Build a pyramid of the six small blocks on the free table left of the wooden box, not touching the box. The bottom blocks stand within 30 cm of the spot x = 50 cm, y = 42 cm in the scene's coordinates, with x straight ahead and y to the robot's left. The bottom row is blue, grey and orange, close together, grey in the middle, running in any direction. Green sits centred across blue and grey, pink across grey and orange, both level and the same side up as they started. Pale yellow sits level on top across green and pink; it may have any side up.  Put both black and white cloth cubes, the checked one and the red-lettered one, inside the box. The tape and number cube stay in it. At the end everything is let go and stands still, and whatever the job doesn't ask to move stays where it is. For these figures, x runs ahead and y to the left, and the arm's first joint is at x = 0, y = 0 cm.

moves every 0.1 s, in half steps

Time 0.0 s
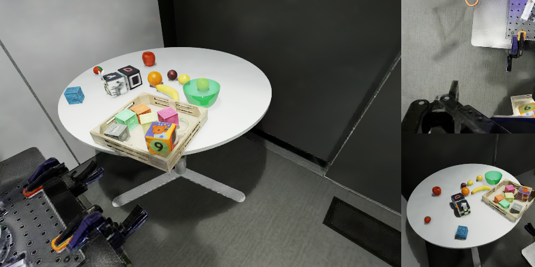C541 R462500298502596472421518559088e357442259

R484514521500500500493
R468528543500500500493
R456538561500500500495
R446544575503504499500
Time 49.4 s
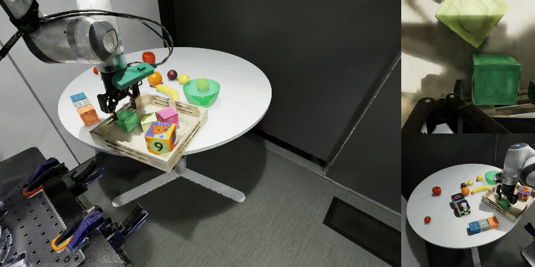C541 R426607397497600499445497417080e417455322

R503520503
R502520501
R501522498
R501522498
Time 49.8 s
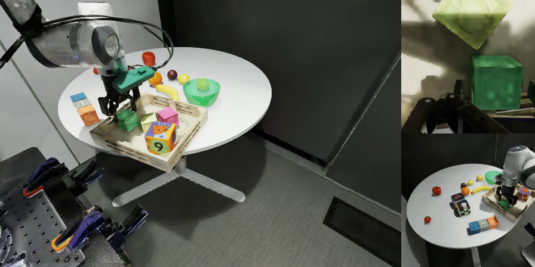C541 R426610396497600499445498417080e418456323

R500518500
R502512501
R503506503
R503504503
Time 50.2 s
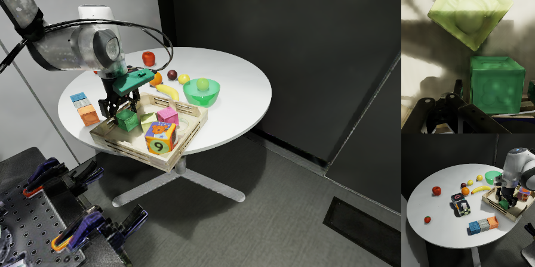C541 R425611396497600499445497417080e418457324

R503502503
R504504502
hold
hold
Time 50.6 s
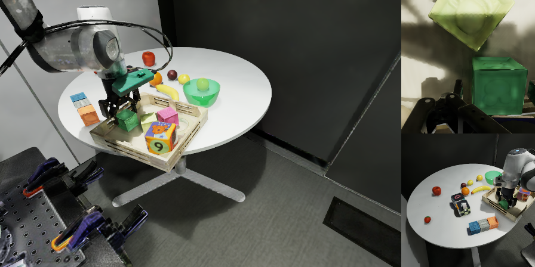C541 R425612396499600499444499417080e418457325

hold
hold
hold
hold
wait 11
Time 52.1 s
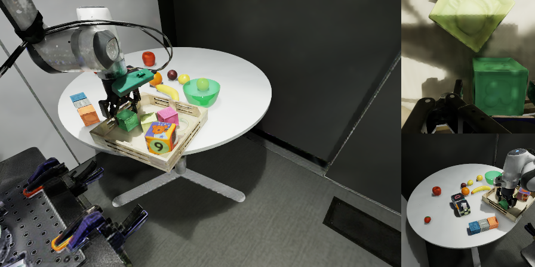C541 R426612396499600499444499417080e417457325

R500498500500498500460
R500498500500498500460
R498498499500498500460
R499498497500498500460
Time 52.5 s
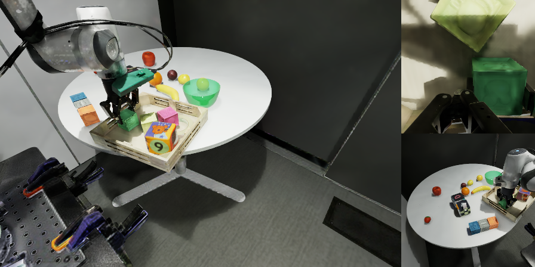C541 R426612397500600500444499417052e417457325

R499500497500498500460
R497502497500498500460
R497498497500498500460
R497494497499500502460
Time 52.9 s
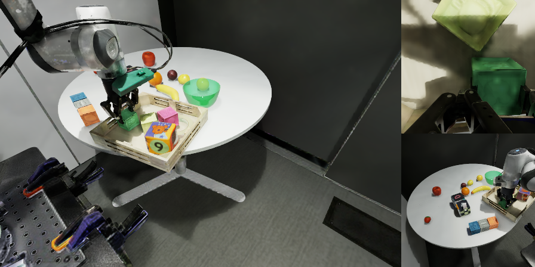C541 R426611397500600500444500417048e417456325

R497468497
R497442497
R498416495
R498400488
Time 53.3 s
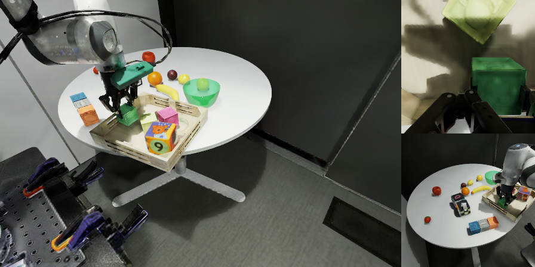C541 R426605399499600501444501417048e415453322

R498392484
R495392481
R480398485496502500490
R466406492496506500490
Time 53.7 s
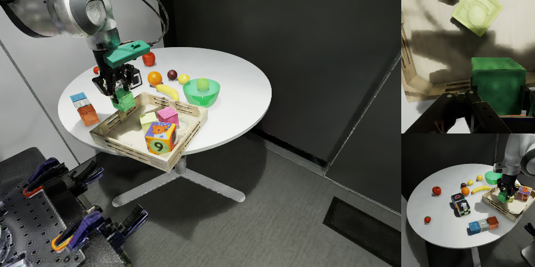C541 R426590399500600501443501418048e408446315

R444426504497508501490
R428444515497510501490
R416466522497514503490
R409482528497518503490
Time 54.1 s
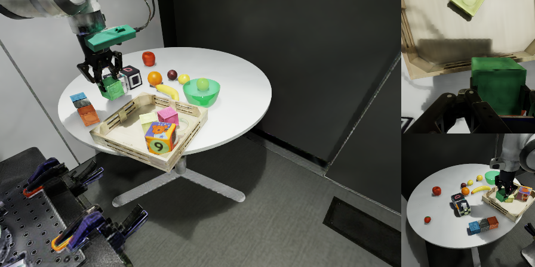C541 R416582402501600501441502420048e400442312

R404494535497520503490
R404500539496520505490
R408506545497520503490
R410512550497520503490
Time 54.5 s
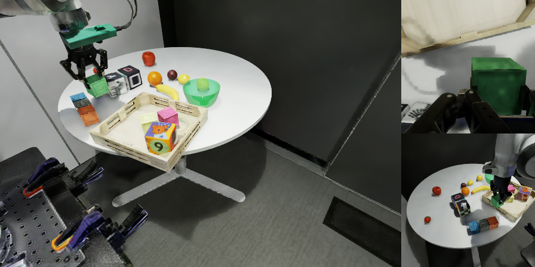C541 R403582407501600501434502424048e397443314

R413520554497518503490
R415528555496518505490
R420534554496518505490
R421538555496520505490
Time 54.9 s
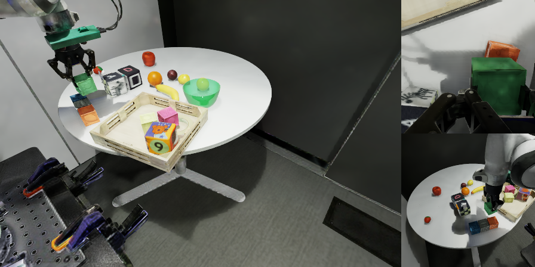C541 R389584413500600502429501429048e397445320

R421544555495520502490
R427544553495518502490
R447538542495514502490
R457538538495514502490
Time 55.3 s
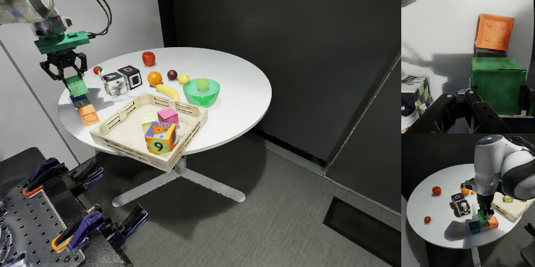C541 R378589418499600502425500434048e397449327

R469538532496512500490
R471538531496510500490
R473536527496510498490
R481528524496508498490
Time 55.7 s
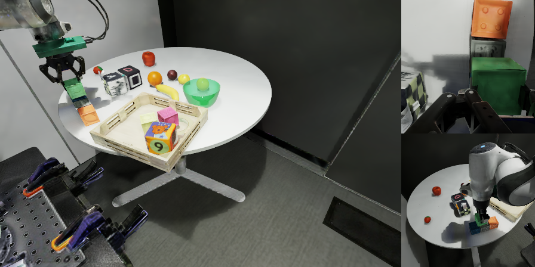C541 R374593421499600501423500436048e397453331

R489528519496506498490
R495528515496506498490
R501530513498506499490
R499532513
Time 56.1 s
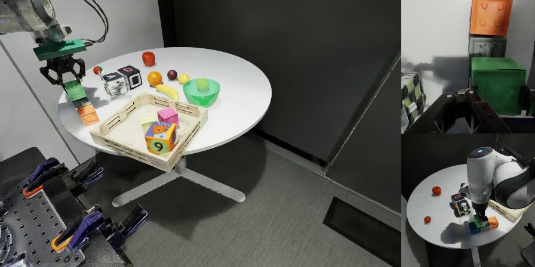C541 R373595421500600500422500437048e397454333

R499532513
R495530515
R495524515
R495518517
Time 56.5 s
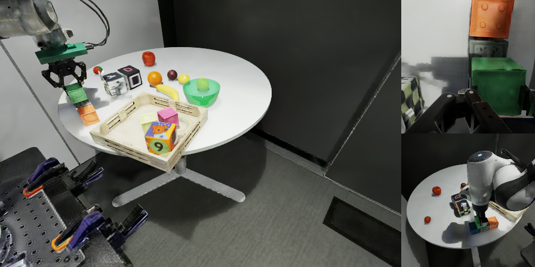C541 R373598421500600500422500437048e398455335

R495514517
R497512516
R497512516
R498512514
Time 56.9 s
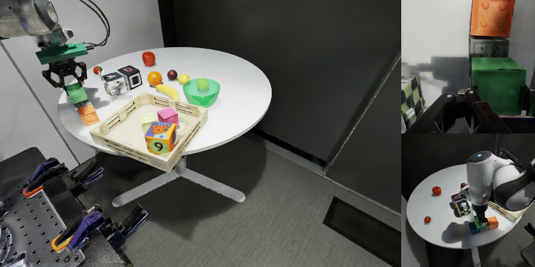C541 R373598422500600500422500438048e398456335

R496512514
R496510509
R498506506
hold
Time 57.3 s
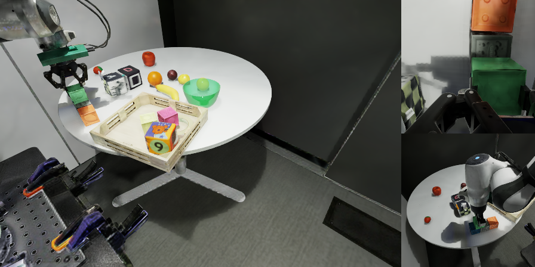C541 R373600423499600500421500439048e398457337

hold
hold
hold
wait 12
R501498498498500499531
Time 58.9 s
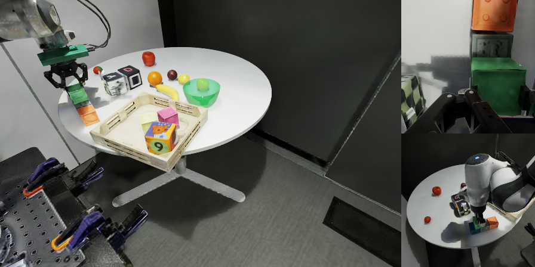C541 R373599423499600500421500439048e398457337

R501498498498500499531
R501494498498500499531
R501490498498500499522
R501466498498500499512
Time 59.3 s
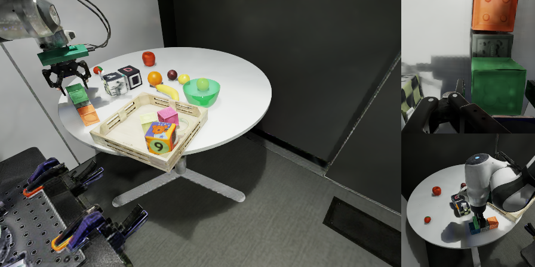C541 R373599423500600500421500439078e398457336

R501440498
R500414496
R498396490
R518402479
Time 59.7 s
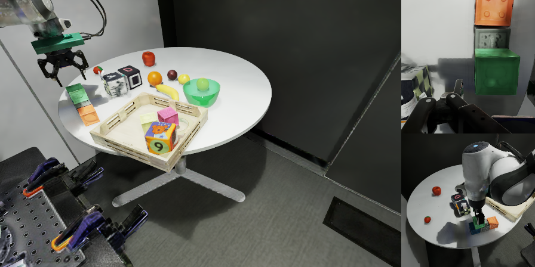C541 R373589425501600502420502440079e396453332

R540416469495496502500
R565444456494496504500
R580466447494496504500
R585482445496498505500
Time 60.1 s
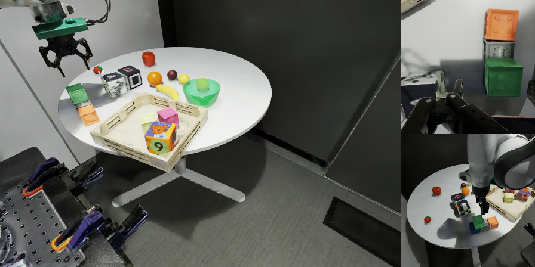C541 R383580422502600501420502440079e396448324

R583490445496498505500
R579492449498496506500
R577494453498496506500
R578496456499496506500
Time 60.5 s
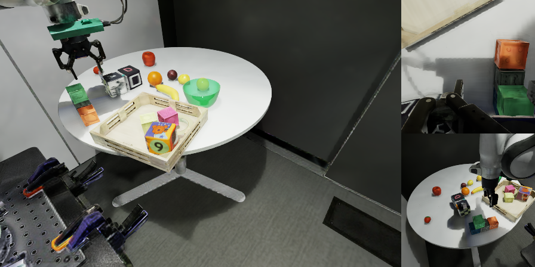C541 R397580416502600499420501440079e397445320

R579498458501498507500
R580502461502498505500
R582502462
R582504462
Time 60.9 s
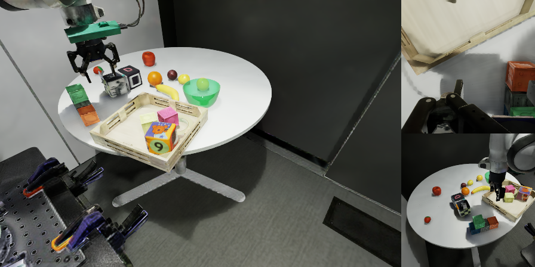C541 R411581411502600499419501441079e400444317

R580504463502496505500
R581506463502498505500
R581506465502498505500
R581508465502498505500
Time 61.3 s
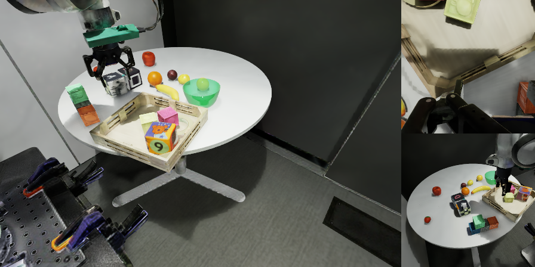C541 R425582405502600498419500441079e403444315

R580510467504498506500
R580512467504496506500
R579516469504496506500
R578518471504496506500
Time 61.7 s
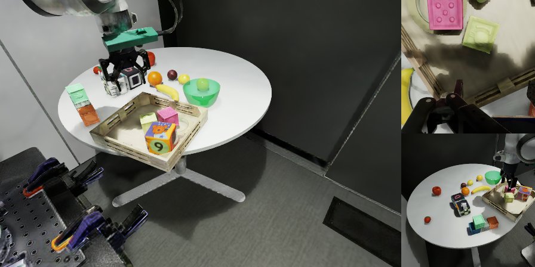C541 R438583400502600498419501442079e406444313

R577522473504498506500
R578526475503498508500
R581528479503498508500
R558524492504496506500
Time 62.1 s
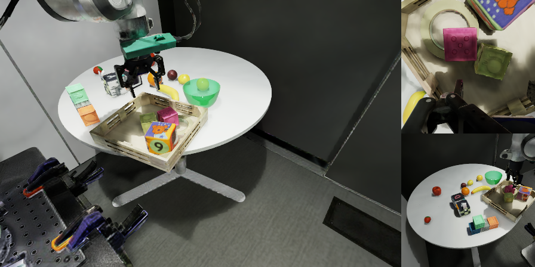C541 R451585393502600498418500443079e409445312

R554524497504496506500
R550522500504496506500
R550522500502494505500
R540518502502494505500
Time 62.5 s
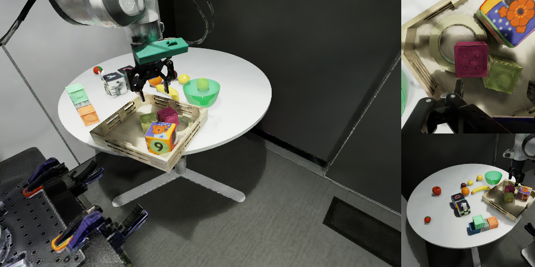C541 R457587391501600498418500443079e413447312

R538520503503494503500
R533522504503494503500
R531522505503494503500
R529522504503494503500
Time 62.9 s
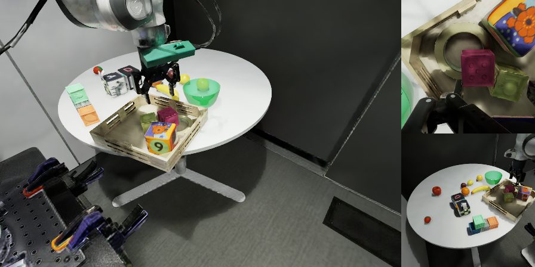C541 R461588390501600498418500443079e415448312

R528520506503496503500
R526520505503496503500
R526520505503494503500
R526520505503494503500
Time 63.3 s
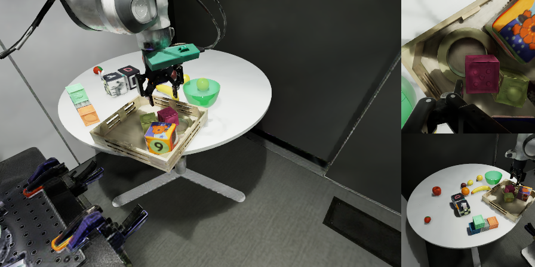C541 R464589389501600498418500443079e416449312

R521516507503494503500
R516514509503494503500
R510512511503494503500
R509512510503494503500
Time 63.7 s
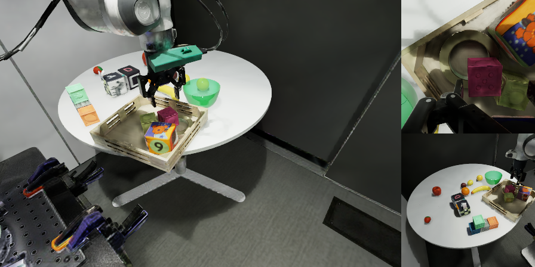C541 R465590389500600499418500443079e417449312

R509510510503494503500
R509510510503494503500
R507510509
R505508509
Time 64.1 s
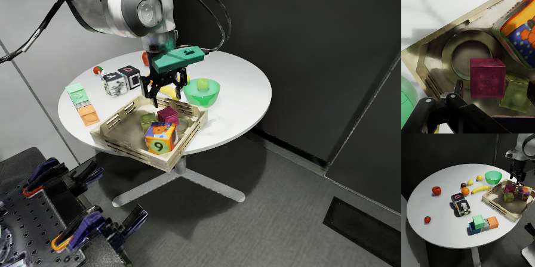C541 R466591389500600499419499441079e419450313

R499504506
R498500506
R495498502
R495496502
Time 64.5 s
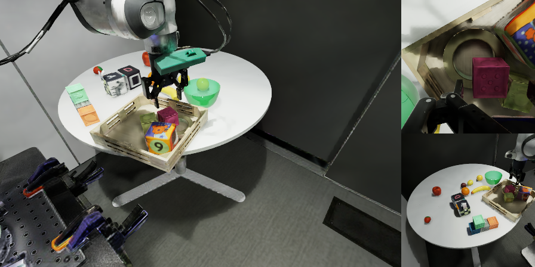C541 R467592390499600500419499441079e420451313

R496496498
R496498498
R497498497
R497498497
R497498497
R497498497
R497498497
R497498497
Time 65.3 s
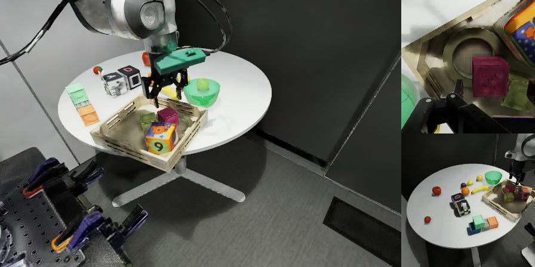C541 R466592390499600500419499441079e420451313

R497498497
R497498497
R499498497
R499498497
R499498497
R498520499
R499540502498498499500
R500546504
R503554508
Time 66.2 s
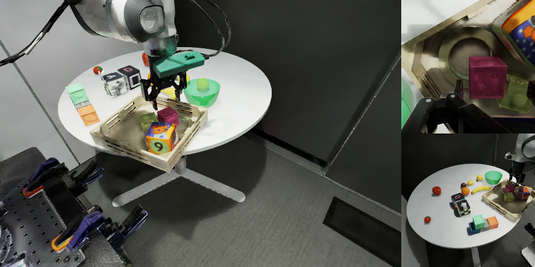C541 R465594390498600500419498441079e421452313

R509556510500496496500
R510554511
R512550512
R512544512
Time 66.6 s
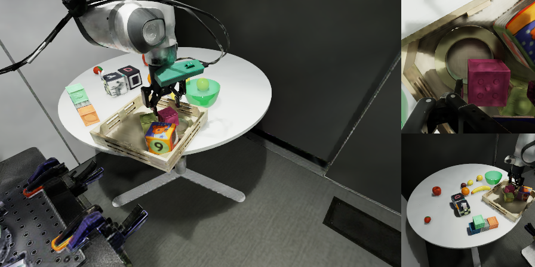C541 R464600390497600500420498439079e423454315

R514536513
R512532512
R513532510
R512532507
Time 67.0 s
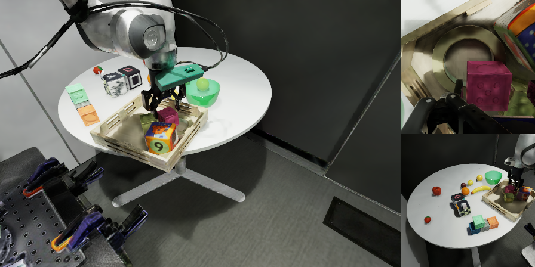C541 R464602390497600500421498439079e424456316

R512530507
R512526507
R511522509
R511518509
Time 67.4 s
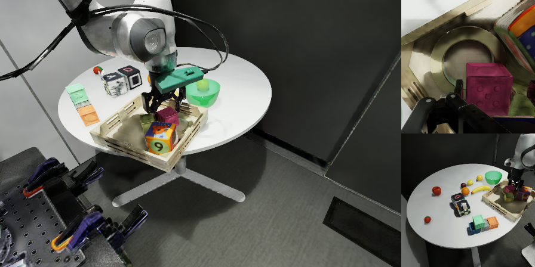C541 R464604389498600500421498439079e425456317

R511516509
R510516511
R509512510
R508508508
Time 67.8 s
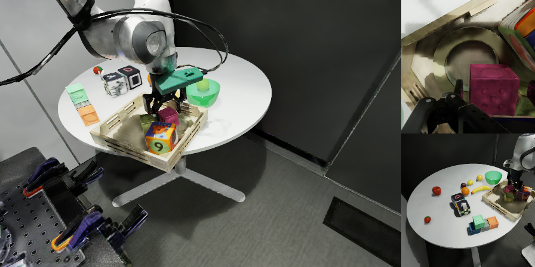C541 R465605390500600500420499440079e425458318

R506502502
hold
hold
R499496497
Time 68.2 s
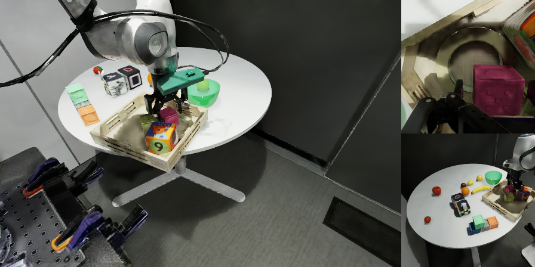C541 R466606391500600500420500440079e426458319

R497498497
R497498497
R497498497
R497498497
R497498497
R497498497
R497498497
R497498497
R497498497
R497498497
R497498497
R497498497
R499496497
R498496499
R498496499
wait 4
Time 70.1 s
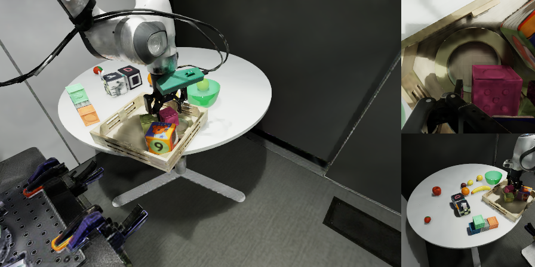C541 R466606391500600499420500440079e426458318

hold
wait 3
R502500501499500502460
R502502501499500502460
R502500501499500502460
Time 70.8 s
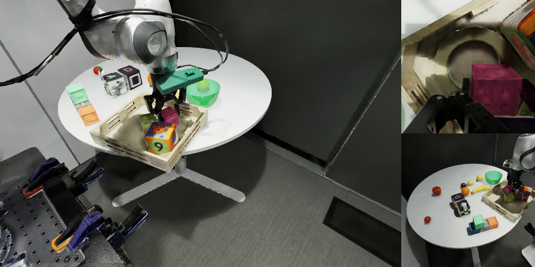C541 R465605391500600500420500440059e426458318

R503500499499500502460
R500500500499500502460
R500502500499498502460
R500500500499498502460
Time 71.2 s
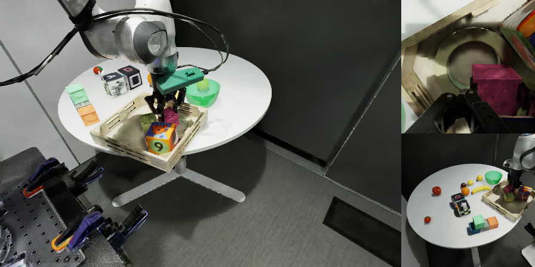C541 R466605390500600500420499440048e426458318

R499496502500498500460
R502470501
R501444503
R502416501
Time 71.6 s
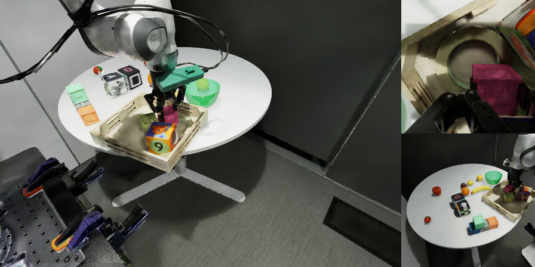C541 R466602391499600499421499439048e424456317

R503398499
R487392499
R475396498
R445416500
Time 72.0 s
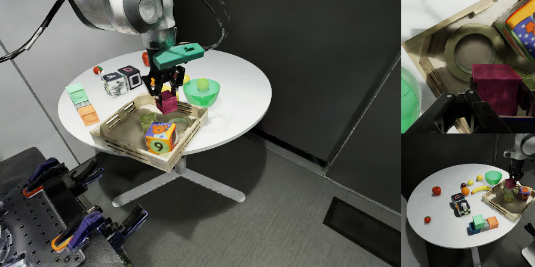C541 R465588392500600499421499439048e418450313

R426434500
R410456502
R403468503
R402480505
